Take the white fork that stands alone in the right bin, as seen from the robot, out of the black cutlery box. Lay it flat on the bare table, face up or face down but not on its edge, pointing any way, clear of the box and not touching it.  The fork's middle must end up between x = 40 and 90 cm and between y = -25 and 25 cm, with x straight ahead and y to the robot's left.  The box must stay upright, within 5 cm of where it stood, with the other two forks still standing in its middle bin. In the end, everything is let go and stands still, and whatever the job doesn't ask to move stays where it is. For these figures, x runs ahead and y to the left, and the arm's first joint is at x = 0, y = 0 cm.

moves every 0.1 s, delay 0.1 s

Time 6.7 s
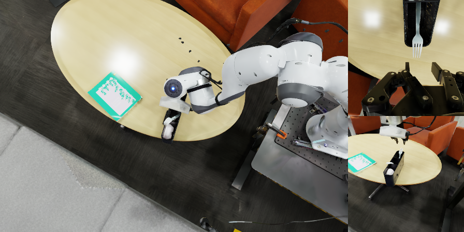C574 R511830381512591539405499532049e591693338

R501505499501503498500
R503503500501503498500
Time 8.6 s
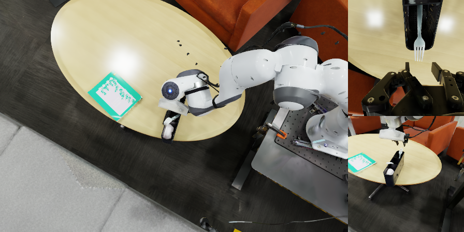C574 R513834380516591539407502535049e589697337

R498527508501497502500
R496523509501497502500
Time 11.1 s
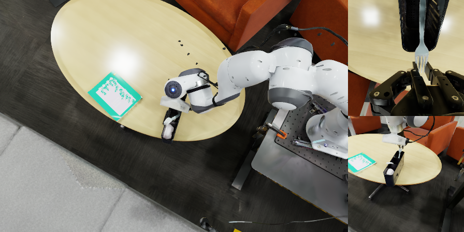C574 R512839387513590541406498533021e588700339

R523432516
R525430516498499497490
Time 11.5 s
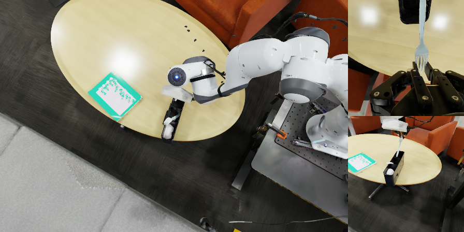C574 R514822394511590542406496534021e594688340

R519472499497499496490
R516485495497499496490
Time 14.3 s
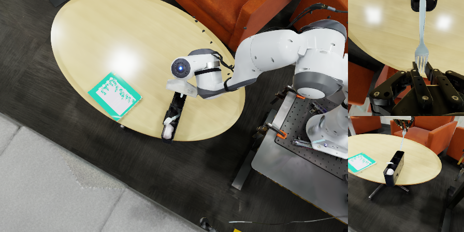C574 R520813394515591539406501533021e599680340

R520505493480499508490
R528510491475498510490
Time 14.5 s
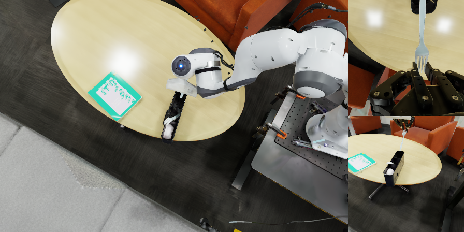C574 R520814393513593534406501534021e600680341

R533510490473498511490
R534516487473498511490
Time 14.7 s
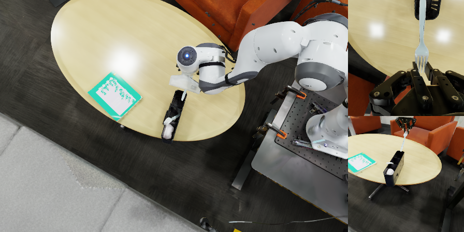C574 R523817393510597522406501534021e603679346

R532523484473498511490
R526531484477498510490
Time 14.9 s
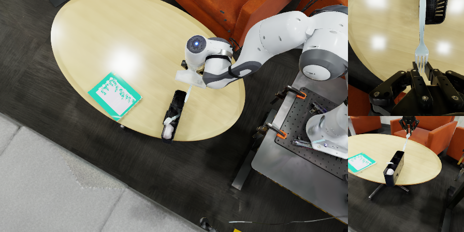C574 R529821391504600505406502534021e608678354

R520537486481498510490
R514544488483499509490
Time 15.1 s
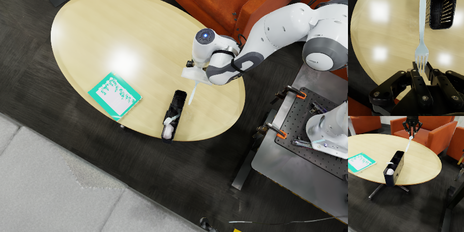C574 R532825390501600497406502534021e610679359

R507534490488499507490
R502535493491499506490
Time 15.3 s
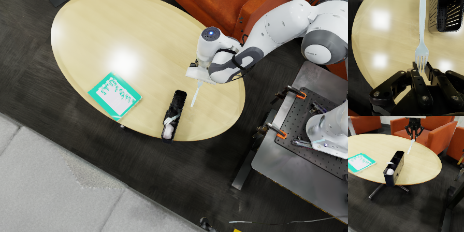C574 R535831389499599489406502533021e611682364

R498536495493499505490
R496541496494499505490
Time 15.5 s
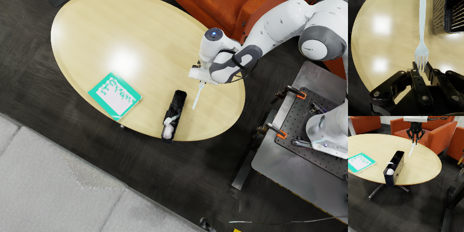C574 R537836388497599485406503533021e611686368

R494534498495500505490
R493538500496500505490
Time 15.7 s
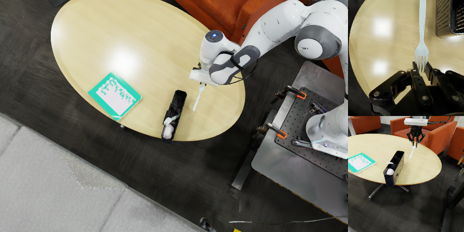C574 R538842387497598482406503533021e610690370

R492540501497500505490
R492541502497500504490
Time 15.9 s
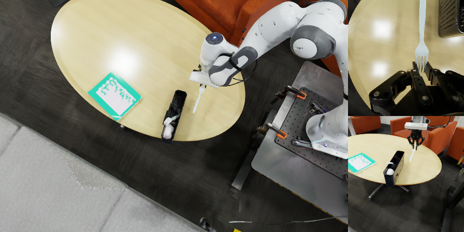C574 R538848386496598480406503533021e609694372

R492541502498500504490
R492538504499500503490
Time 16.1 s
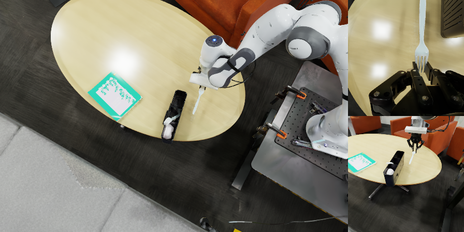C574 R538853386495598479405502532021e608699374

R493533505499500503490
R493525506
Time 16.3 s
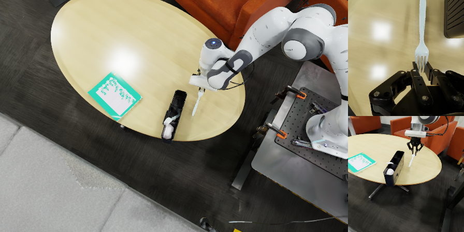C574 R537859386495597478405502533021e607704375

R494520505
R494516505
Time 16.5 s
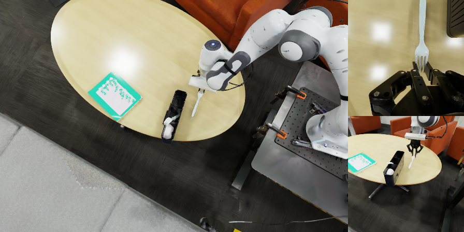C574 R537863386495597477406502533021e606708376

R495513505
R496512504
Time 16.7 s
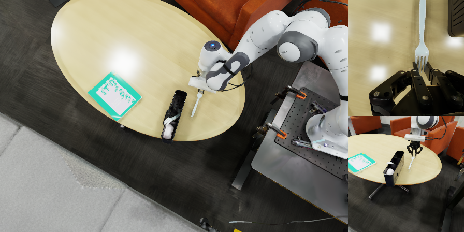C574 R537865386494597477406502533021e606710376

R496511504
R496511504
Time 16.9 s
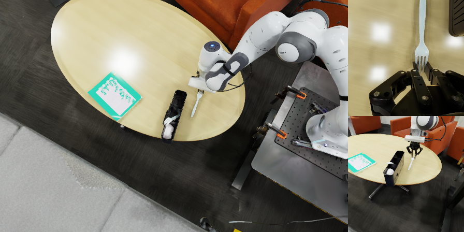C574 R537867386494597477406502533021e606711377

R496511504
R496509504
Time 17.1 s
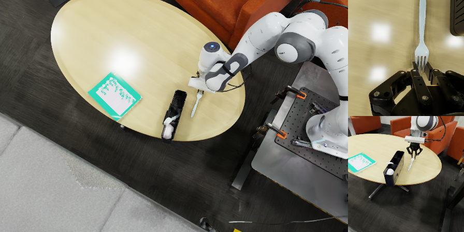C574 R537868386494597477406502533021e605713377

R497506503
R497504503502500502528
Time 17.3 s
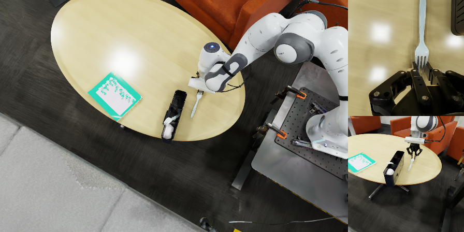C574 R537869386494597477406502533021e605714377

R497502503502500502528
R497501503502500502528
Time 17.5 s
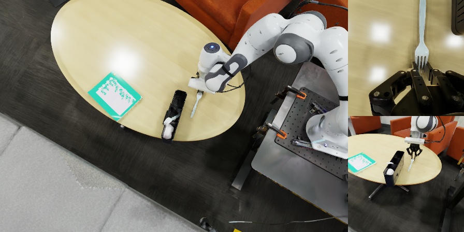C574 R536870386494597477406502533025e605714377

R498501503502500501520
R499500502501500501512
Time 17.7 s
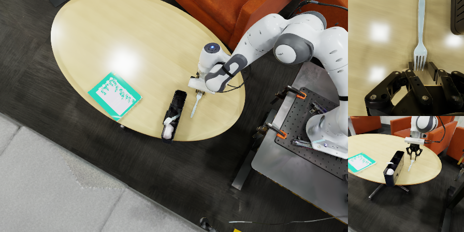C574 R536870387493597478406501533041e605714377

hold
hold
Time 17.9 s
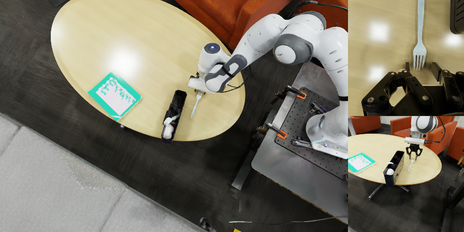C574 R536870387493597478406500533049e605714377

hold
hold
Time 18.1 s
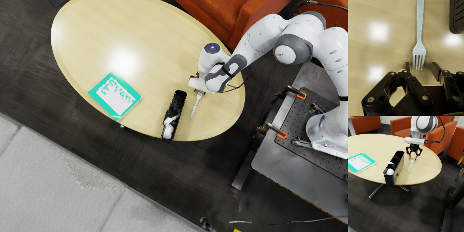C574 R536870387492597478406500533049e605714377

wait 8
R501492500
R501484501
R502464502500500500514
R503444504500499500514
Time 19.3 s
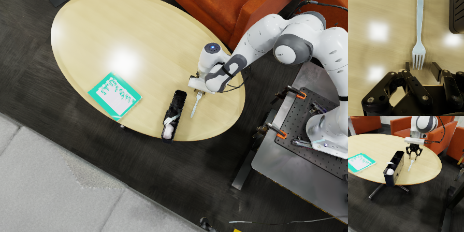C574 R535869387492597479406500533050e605714377

R505427504500499499527
R508417503499499499518
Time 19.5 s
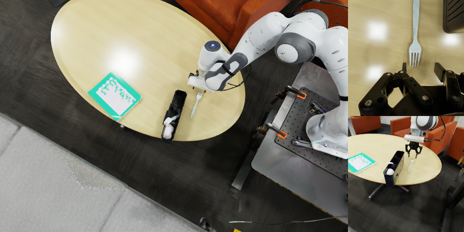C574 R534864389491598480406498533061e606710376

R512424500498499498526
R515435497497499497520
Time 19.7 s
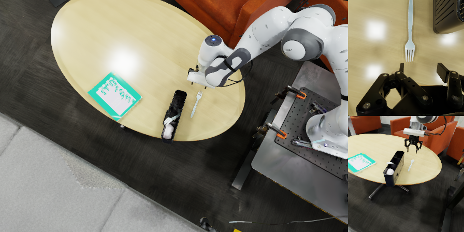C574 R533854391490598481406497533072e608702375

R515457495497499497512
R514475493498499498500
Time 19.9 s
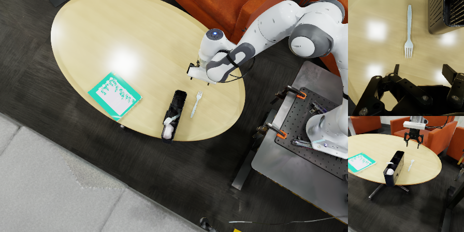C574 R534845391491598480406498533087e610695374

R511487493
R508492493
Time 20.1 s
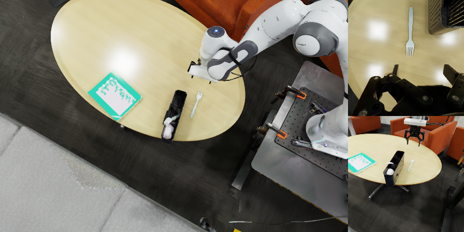C574 R535842391491598480406498533088e611692373

R506493495
R504492497
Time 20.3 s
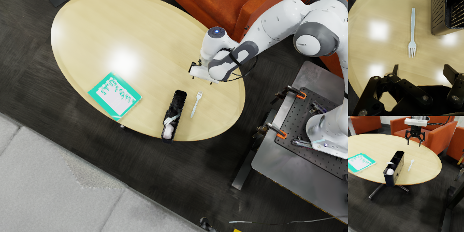C574 R536843390492598480405499533088e612692373

R503492498
R503493499
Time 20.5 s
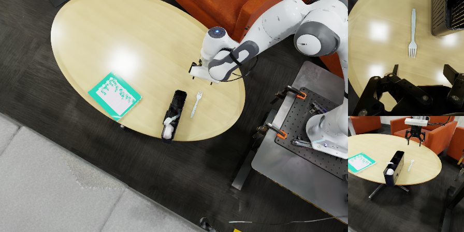C574 R536842390492597479405499533088e612691373

R502495499
R501497499
